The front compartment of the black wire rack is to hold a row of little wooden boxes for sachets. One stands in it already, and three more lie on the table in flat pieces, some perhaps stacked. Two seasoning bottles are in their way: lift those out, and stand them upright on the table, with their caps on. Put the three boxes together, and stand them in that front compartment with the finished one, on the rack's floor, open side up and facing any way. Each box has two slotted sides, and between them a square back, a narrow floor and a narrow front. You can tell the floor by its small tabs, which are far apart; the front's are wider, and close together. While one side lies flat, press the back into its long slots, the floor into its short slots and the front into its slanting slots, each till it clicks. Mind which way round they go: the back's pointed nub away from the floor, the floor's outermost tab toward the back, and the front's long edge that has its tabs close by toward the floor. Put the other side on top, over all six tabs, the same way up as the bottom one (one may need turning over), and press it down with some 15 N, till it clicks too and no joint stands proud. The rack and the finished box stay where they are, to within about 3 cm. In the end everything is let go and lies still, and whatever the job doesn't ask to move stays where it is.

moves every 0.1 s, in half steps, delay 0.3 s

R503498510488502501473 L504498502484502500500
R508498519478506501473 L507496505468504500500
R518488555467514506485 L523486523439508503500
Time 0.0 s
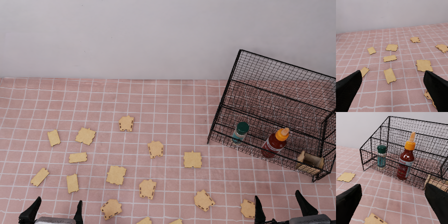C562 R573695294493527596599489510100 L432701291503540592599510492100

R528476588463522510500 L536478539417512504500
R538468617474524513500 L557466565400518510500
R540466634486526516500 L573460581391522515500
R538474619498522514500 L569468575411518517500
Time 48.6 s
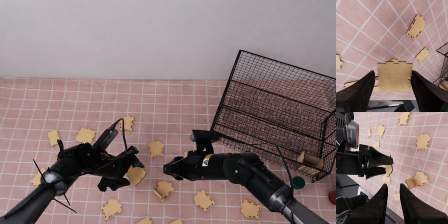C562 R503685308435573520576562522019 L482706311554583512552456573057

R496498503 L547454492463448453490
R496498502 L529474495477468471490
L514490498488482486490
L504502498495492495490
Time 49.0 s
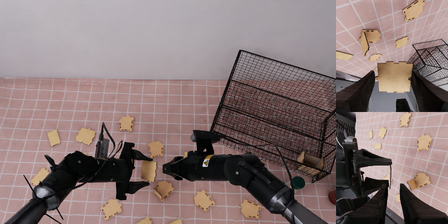C562 R502685309434572521575562522019 L491696310572566520506465593057

L502504500496494498490
L500506500
L500504500
L500504498
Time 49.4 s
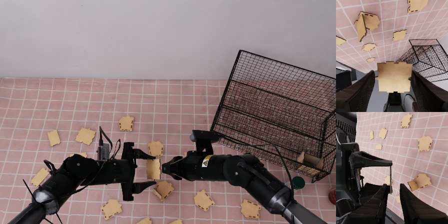C562 R502685309434572521575562522019 L493694310574564522498469595057

hold
hold
hold
hold
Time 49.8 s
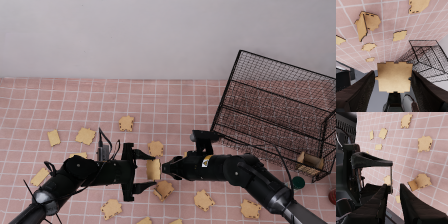C562 R502685309434572521575562522019 L493695310574563523497470595057

hold
R494508503
R485514504500498500500
R471528509
R460542513498498498500
R464538514
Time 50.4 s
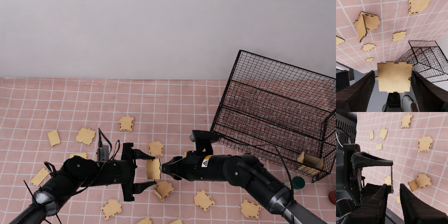C562 R501685309434572521575562523019 L493695310574563523496470595057

R472528513
R483512510
R489504509
R493500507
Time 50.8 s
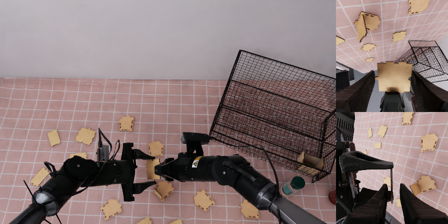C562 R497691309434573520575562523019 L493695310574563523496470595057

R495500507
R495500505
R495500505
R498500504500498500481
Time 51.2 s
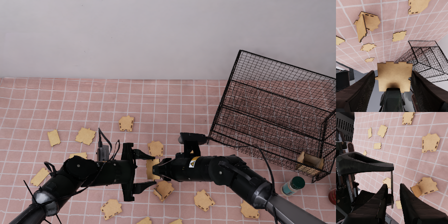C562 R495692310434573520575562523019 L493695310574563523496470595057

R498500502500498500481
R500500500500498500493
hold
hold
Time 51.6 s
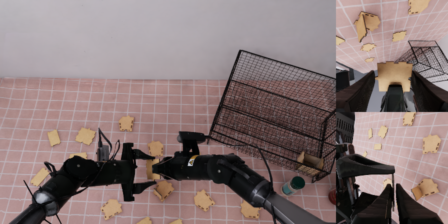C562 R494691311434572520575562524002 L493695310574563523496470595057

hold
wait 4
L502500500500500500521
L502500500500500500521
L500500500500500500514
